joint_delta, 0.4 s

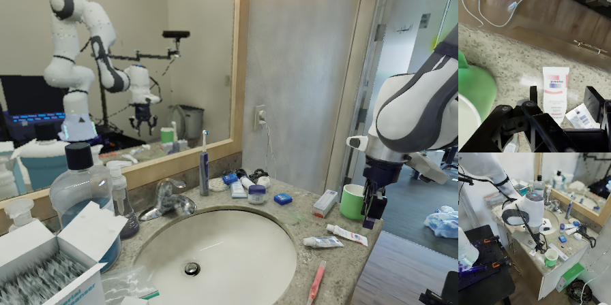R joints -21 1 -4 -156 -1 159 -49, 366 -169 67, 0 -1 -100, -39 92 -1, 56. Camera 239 441 409, 68 -65 -33, -68 -73 4

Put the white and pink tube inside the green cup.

R502520503495513523492499
